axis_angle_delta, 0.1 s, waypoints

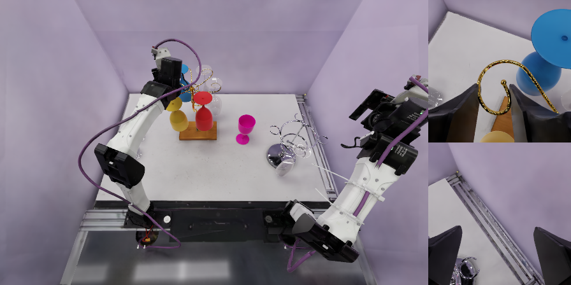R 251 -500 419, 77 -58 -26, -60 -80 -1, 85. L 497 215 333, 85 36 -37, 39 -92 0, 35. Camera -110 11 858, 51 0 -86, 0 -100 0

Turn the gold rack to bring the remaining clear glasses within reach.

right position: 0.1 0.0 0.0; rotation: 0.25 -0.62 -0.75 0.4; gripper: 8.5
left position: 2.4 -2.7 -0.2; rotation: 0.00 0.05 -1.00 21.8; gripper: 2.3
